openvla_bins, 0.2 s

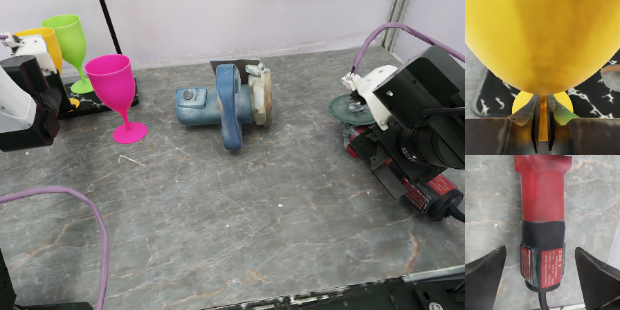R 272 9 495, 11 -2 99, 78 -61 -10, 80. L -401 -137 723, -33 -52 79, 94 -24 24, 8. Camera 441, -4 -73 -68

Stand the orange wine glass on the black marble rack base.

128 128 128 128 128 128 234 127 127 134 127 128 128 0
